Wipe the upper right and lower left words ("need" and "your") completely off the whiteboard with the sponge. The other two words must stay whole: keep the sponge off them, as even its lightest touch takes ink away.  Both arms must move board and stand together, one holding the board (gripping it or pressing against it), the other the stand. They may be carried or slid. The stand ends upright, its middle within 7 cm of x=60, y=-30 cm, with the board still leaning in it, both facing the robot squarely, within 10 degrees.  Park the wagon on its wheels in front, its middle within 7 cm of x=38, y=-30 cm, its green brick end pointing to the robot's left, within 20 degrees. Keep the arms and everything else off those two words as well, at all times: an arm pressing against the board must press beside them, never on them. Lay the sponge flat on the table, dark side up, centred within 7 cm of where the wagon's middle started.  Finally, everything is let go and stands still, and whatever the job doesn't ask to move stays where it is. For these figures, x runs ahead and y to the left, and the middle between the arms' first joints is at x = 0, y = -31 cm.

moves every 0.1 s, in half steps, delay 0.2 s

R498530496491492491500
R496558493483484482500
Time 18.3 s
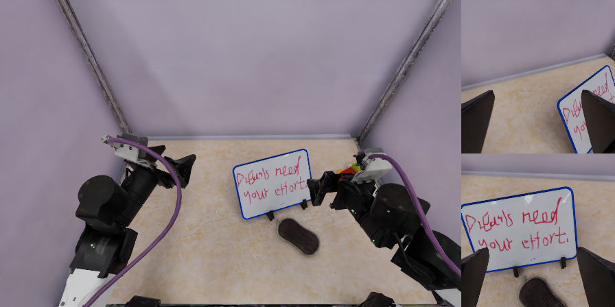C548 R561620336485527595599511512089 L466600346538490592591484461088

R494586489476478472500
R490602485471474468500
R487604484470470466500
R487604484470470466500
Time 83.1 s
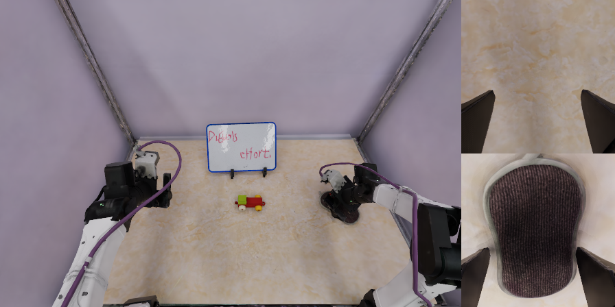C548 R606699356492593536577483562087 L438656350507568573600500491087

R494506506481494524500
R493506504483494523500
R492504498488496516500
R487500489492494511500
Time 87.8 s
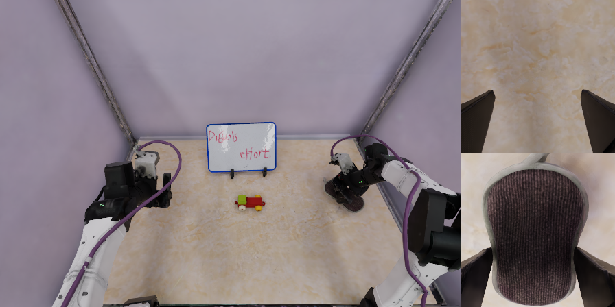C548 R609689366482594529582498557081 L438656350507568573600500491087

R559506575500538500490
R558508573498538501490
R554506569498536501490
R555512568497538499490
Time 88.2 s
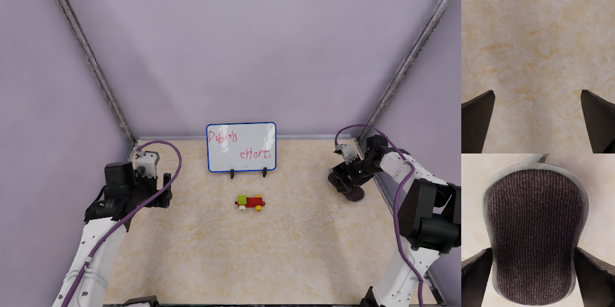C548 R616689378488594533590497543081 L438656350507568573600500491087

R555518563496540500490
R548516551496534500490
R545528541496528500490
R540536528494526501490
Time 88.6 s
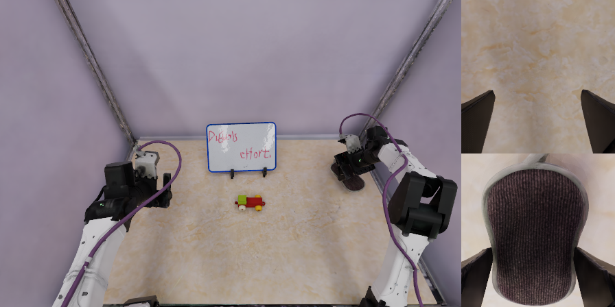C548 R622690390494593536596496528081 L438656350507568573600500491087

R532536521496520500490
R527536512497514499490
R522534502497510499490
R521532505500506500490
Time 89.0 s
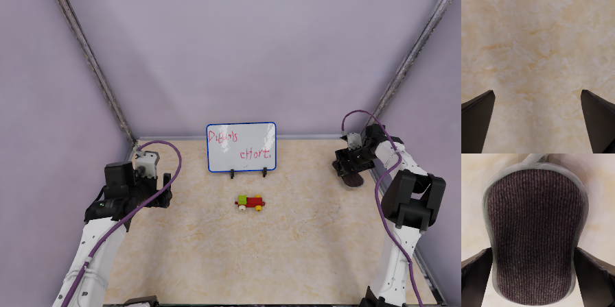C548 R625694393496594533598497520081 L438656350507568573600500491087

R519530506
R518530504
R517526502
R516524500
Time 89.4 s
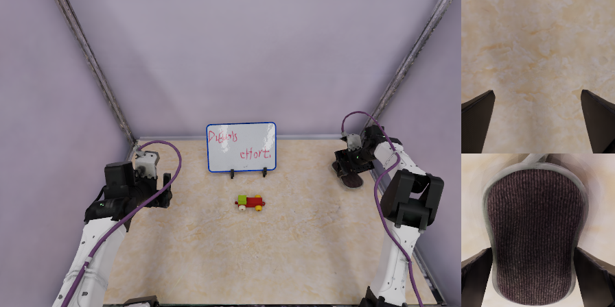C548 R625695394496594534598497519081 L438656350507568573600500491087

R516522500
R513520500
R509514500500502500514
R503506501500502500508
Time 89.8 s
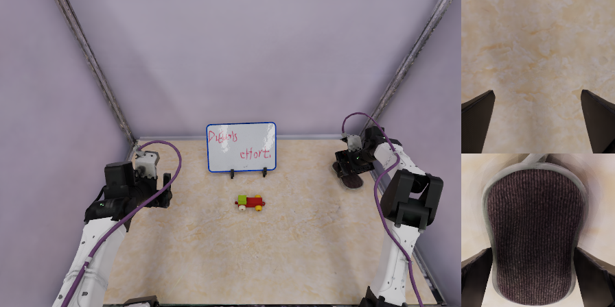C548 R627698394497594534598497517081 L438656350507568573600500491087

R499498503502500499507
R499496503
R498496501
hold
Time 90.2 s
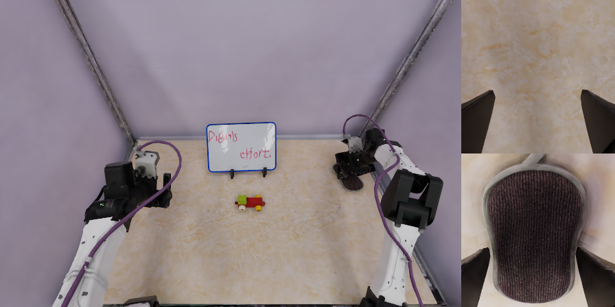C548 R627699394497594534599497516087 L438656350507568573600500491087

R499484498
R501472497
R501438497
R501406497
R500374500
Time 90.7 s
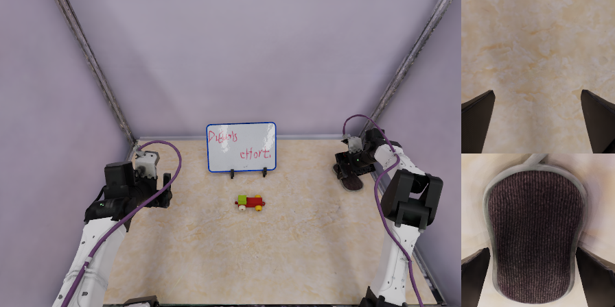C548 R627699393497594533599498516087 L438656350507568573600500491087

R499362498
R497404486
R494452476492500502500
R492502468484500504500
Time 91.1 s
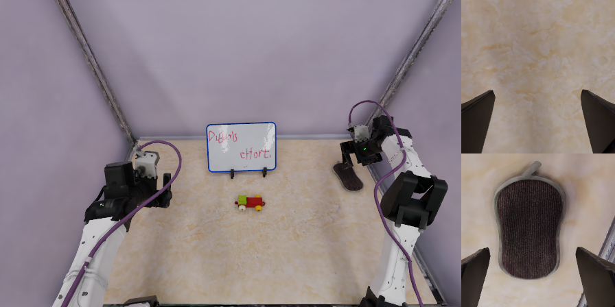C548 R628678398499592540599494516087 L438656350507568573600500491087

R491514471486500503500
R495510482490500503500
R499504489494500501500
R498502492
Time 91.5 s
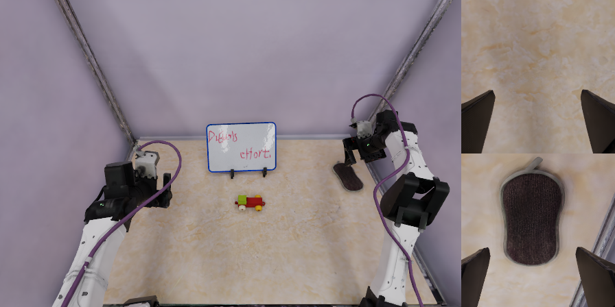C548 R628678395498593536599496516087 L438656350507568573600500491087

hold
R501494502
R502492504
R503492505
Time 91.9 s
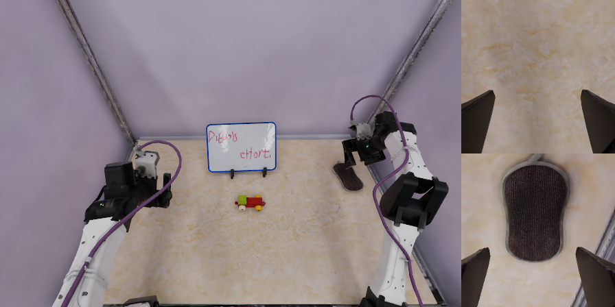C548 R627679393497595532599498516087 L438656350507568573600500491087

R500494504
R502494504
hold
hold
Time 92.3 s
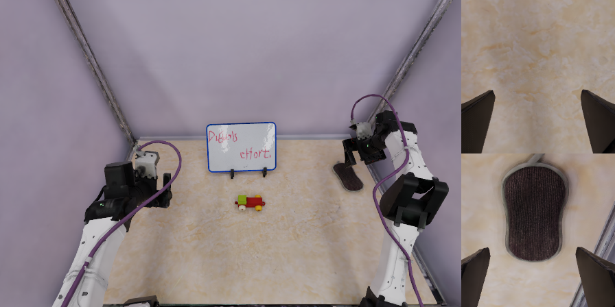C548 R627678394497594534599497516087 L438656350507568573600500491087

hold
hold
hold
hold
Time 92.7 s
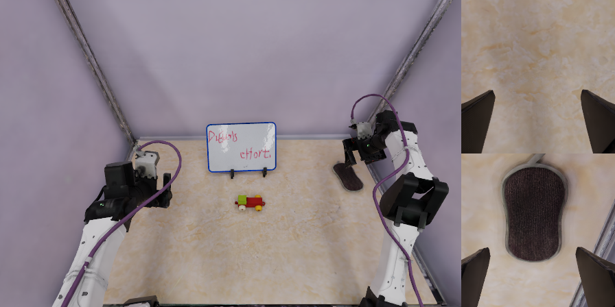C548 R627678394497594534599497516087 L438656350507568573600500491087

hold
hold
hold
hold
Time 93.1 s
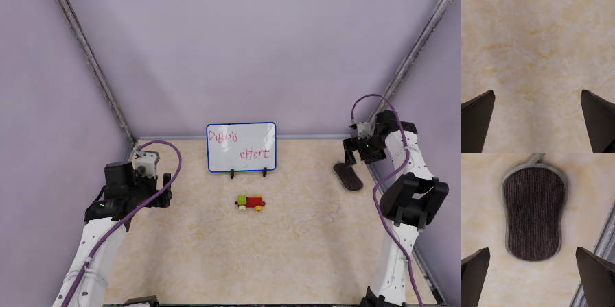C548 R627678394497594533599497516087 L438656350507568573600500491087

hold
hold
hold
hold
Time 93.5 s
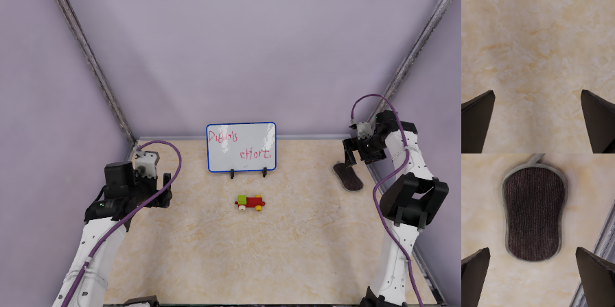C548 R627678394497594533599497516087 L438656350507568573600500491087

done
